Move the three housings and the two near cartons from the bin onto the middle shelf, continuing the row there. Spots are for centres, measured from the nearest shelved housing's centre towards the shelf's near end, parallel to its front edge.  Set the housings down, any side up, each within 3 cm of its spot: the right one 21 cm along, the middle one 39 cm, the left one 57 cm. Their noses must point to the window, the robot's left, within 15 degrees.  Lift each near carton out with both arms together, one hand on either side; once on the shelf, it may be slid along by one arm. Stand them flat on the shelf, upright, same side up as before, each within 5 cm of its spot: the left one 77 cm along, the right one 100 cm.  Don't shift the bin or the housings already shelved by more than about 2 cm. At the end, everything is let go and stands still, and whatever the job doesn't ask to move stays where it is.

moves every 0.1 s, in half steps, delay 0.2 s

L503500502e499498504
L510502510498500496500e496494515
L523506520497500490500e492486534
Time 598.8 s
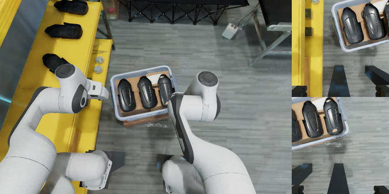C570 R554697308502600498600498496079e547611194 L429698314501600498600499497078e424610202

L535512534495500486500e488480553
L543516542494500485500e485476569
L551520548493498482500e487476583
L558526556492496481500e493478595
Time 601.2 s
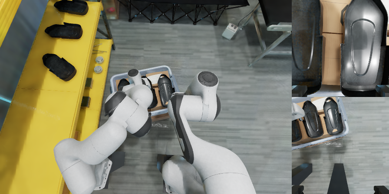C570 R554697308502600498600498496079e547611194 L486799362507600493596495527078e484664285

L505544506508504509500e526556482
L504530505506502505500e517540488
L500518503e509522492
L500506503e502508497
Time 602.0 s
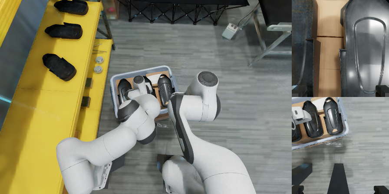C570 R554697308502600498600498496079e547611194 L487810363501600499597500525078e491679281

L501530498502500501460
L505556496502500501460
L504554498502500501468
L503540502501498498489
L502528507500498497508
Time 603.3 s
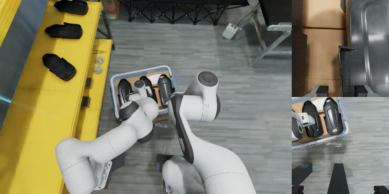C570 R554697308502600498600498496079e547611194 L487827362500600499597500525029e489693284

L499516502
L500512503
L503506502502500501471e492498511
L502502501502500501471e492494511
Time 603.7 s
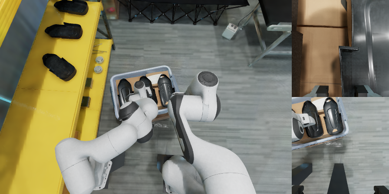C570 R554697308502600498600498496079e547611194 L487830362500600499597500525029e488695285

L500500500500500500488
hold
hold
hold
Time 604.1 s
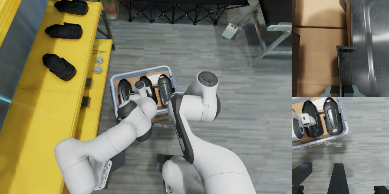C570 R554697308502600498600498496079e547611194 L487830362500600500597500525003e487694286

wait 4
L500470500
L500440500
L500410500
L498400499
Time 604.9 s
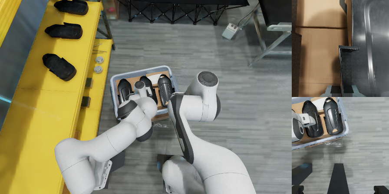C570 R554697308502600498600498496079e547611194 L487825362500600500597500525002e488689285

L472404487500496500498
L448404476500492500498
L421416465500488500498
L415426463500486500498
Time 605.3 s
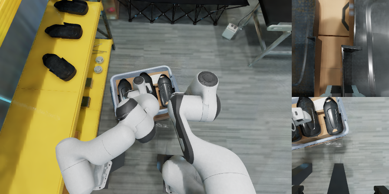C570 R554697308502600498600498496079e547611194 L483806360500600500596500528002e489672282

L412436461500486500498
L412434461501486498498
L413430462501486498498
L413430462501486498498
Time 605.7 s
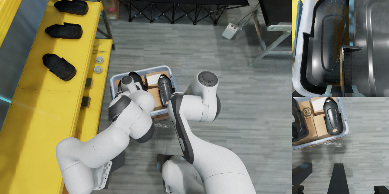C570 R554697308502600498600498496079e547611194 L464792352500600500592500538002e485656280

L413434462500486500498
L414434461501486498498
L414432461501486498498
L415432463501486498498
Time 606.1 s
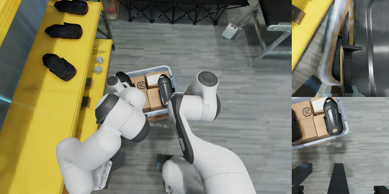C570 R554697308502600498600498496079e547611194 L445779344500600500588500548002e477641277

L415432463500486500498
L414434461500486500498
L414432461500486500498
L414432461501486498499
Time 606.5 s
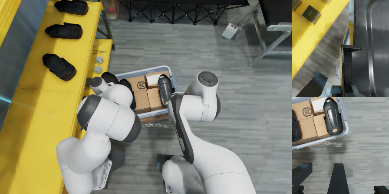C570 R554697308502600498600498496079e547611194 L427765336500600500582500557002e468629273

L415432463500486497499
L416434462500486497499
L415434463498486499499
L416434462500486500499
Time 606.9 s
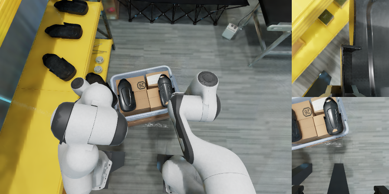C570 R554697308502600498600498496079e547611194 L408752329500600500576500565002e458618266

L416434462500486500499
L416434462501486498499
L451460478500492500499
L489484494
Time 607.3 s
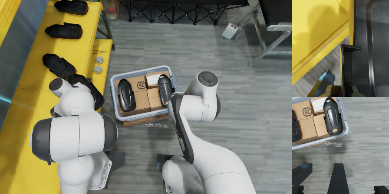C570 R554697308502600498600498496079e547611194 L389739320500600500568500573002e454613259

L511500506
hold
hold
hold
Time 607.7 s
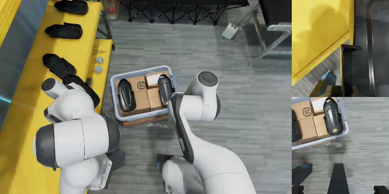C570 R554697308502600498600498496079e547611194 L388737320499600500568501573002e455614257

hold
hold
hold
hold
